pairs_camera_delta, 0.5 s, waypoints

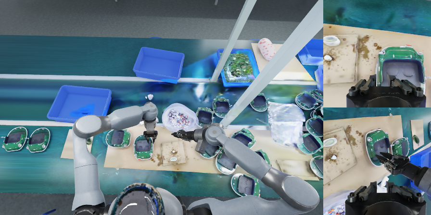R 75 170 1041, -63 11 77, -70 -51 -50, 20. L -73 245 1167, -1 74 67, -100 4 -6, 25. Camera 1233, 1 -47 -88

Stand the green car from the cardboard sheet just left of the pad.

R: position x=+0 y=+0 z=+0 rotation rx=+0.1 ry=+0.0 rz=+0.1 grip=-1 | L: position x=+1 y=-20 z=-16 rotation rx=+0.3 ry=+0.2 rz=-0.1 grip=+1
